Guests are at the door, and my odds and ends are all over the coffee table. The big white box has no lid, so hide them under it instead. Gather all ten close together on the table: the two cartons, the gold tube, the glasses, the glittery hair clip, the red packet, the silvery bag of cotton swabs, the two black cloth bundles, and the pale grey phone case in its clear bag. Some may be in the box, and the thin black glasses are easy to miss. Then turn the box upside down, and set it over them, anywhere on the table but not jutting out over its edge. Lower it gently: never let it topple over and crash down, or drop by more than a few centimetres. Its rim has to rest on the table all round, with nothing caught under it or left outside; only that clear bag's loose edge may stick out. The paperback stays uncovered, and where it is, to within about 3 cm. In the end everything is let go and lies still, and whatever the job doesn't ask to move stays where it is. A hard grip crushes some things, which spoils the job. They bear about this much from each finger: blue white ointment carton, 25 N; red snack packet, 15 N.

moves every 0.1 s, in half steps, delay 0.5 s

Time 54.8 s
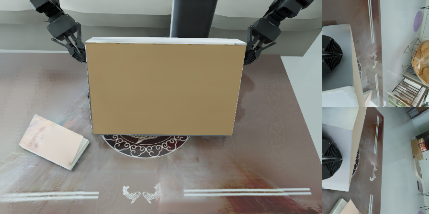C557 R445650388555550433416532456000e420585508 L573650388446550432416469544000e642617505

R522490501499494494500 L477490511501506506500
R522490501499494494500 L477490511501504506500
R522492501500496496500 L477490511501504506500
R522492501500496496500 L475490511501506508500
R522490501500496496500 L475490511501506508500
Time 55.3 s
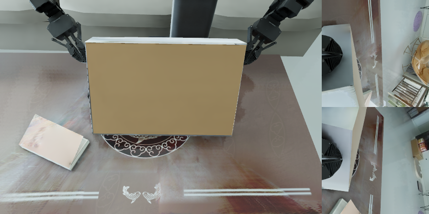C557 R445650388555550433416532456000e420585508 L573650388447550432415469544000e642617505

R522490501499496494500 L477490513501506506500
R522490501499496494500 L477490513501506506500
R522492501499494494500 L477490511501506506500
R509500527503494496500 L462500537505504507500
R494510551507496495500 L447508561511504507500
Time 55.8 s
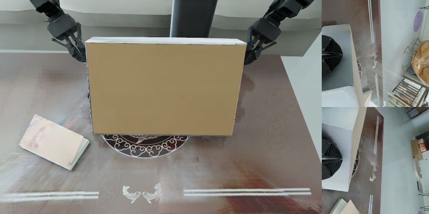C557 R445650388555550433416532456000e420585508 L573650388447550432415469544000e642617505

R484514562510498497500 L439516578513506506500
R497506539508496497500 L450506555509508507500
R492512535507496495500 L448510553509506509500
R483518544509496495500 L441516558513504508500
R478522549512498497500 L435520564515506508500
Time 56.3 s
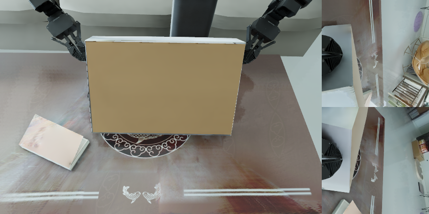C557 R443651393555551434417534456000e421584510 L571651392447552432415468542000e641616507

R478524547512496497500 L439520562513506508500
R476528547512496497500 L439524562513504508500
R477528543510498497500 L441522558513504508500
R479532541510498497500 L440526554513504506500
R479538543511498495500 L436532554513504506500
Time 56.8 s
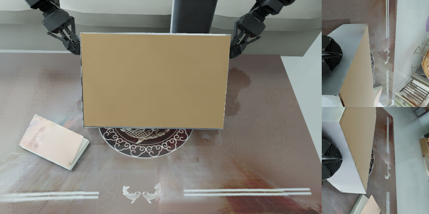C557 R435657405555557439417537459000e422582515 L563657404447557438415464539000e638616513

R481538541511498495500 L438530554513504508500
R484538536512496497500 L442532552513504508500
R488540536512496497500 L448534549515502508500
R492538531511496495500 L453532546513502508500
R500524520507498495500 L464516533509504507500
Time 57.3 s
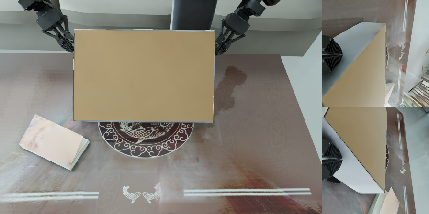C557 R425666416555563445417541463000e422581515 L554667415447563444415461536000e633616518

R506520513506498497500 L469512528507504507500
R510520513505498495500 L471512526507502509500
R512520513503498496500 L471512524507502509500
R513514508503496496500 L472508520507502507500
R515510506503496496500 L472502518505502507500
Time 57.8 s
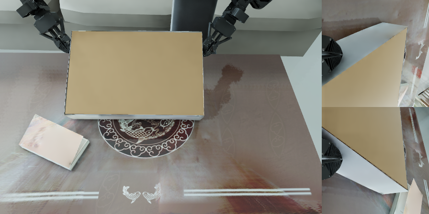C557 R419675424556567451417545467000e421582513 L547676423446568450416457532000e629617520

R515508506 L474500517505502507500
R515508506501498496500 L474500517505502507500
R515508506 L474500517505504507500
R515510506503498496500 L474500517505504507500
R517506504503498496500 L473496513503502508500
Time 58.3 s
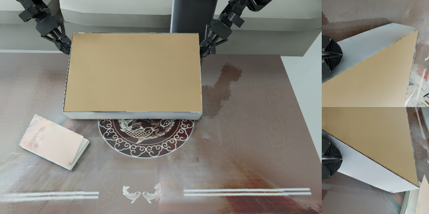C557 R417681428555570455417546469000e421583511 L546682427446570453416455530000e628617521

R516500500 L473490511501502508500
R516496498499498494500 L475488509501502508500
R516496498499498494500 L475486509501502510500
R516494496499496494500 L475486509501502510500
R518494496 L477486509501504508500
